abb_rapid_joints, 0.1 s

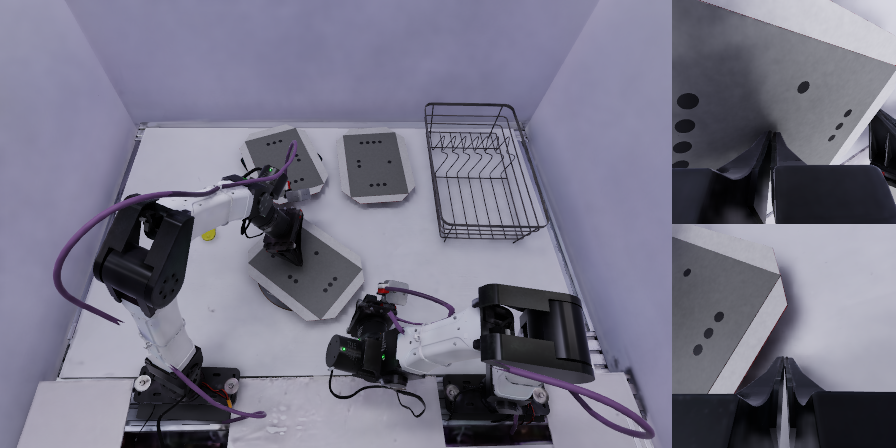R joints 82 98 34 -2 67 83, 176 -41 30, 93 4 -36, -7 -95 -30, 0. L joints -23 105 65 -37 26 -15, 273 104 42, 2 -48 -88, -20 -86 47, 0. Camera -129 14 855, 52 1 -85, 3 -100 1
T_ROB_R: MoveAbsJ [82.0,97.6,33.6,-1.7,66.7,83.0], vmax, fine, tool0;
T_ROB_R: g_MoveTo 0.0;
T_ROB_L: MoveAbsJ [-23.3,104.6,64.7,-37.0,26.2,-14.8], vmax, fine, tool0;
T_ROB_L: g_MoveTo 0.0;

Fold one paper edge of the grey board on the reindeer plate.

T_ROB_R: MoveAbsJ [81.3,97.5,33.4,2.7,62.7,82.3], vmax, fine, tool0;
T_ROB_L: MoveAbsJ [-23.5,106.5,63.1,-37.7,21.7,-12.9], vmax, fine, tool0;
